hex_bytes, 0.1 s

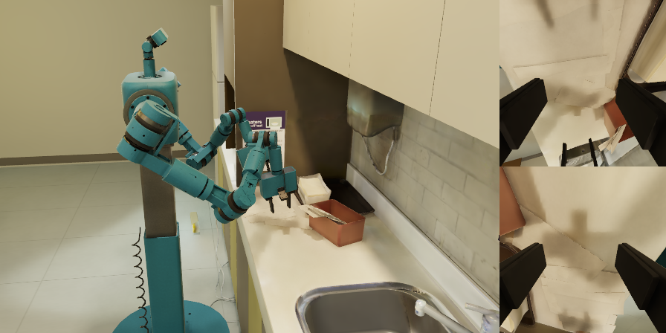R 122 776 1657, 12 99 12, -93 15 -32, 64. L 59 741 1885, 34 92 -18, 92 -28 27, 61. Camera 884, 0 34 94, 100 0 0

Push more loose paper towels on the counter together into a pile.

7E480C8287F58037FC1B283E7ED7FB81E8387FA277
